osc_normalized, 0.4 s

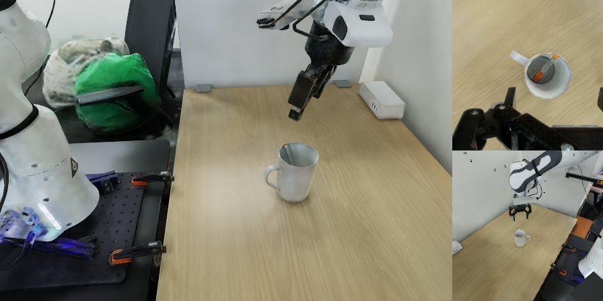R 512 33 250, -13 16 -98, 63 77 4, 89. Camera 333 -452 551, 4 77 -63, 100 -7 -2

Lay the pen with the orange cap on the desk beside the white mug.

[0.013, -0.027, -0.164, 0.052, 0.092, -0.179, -1.00]
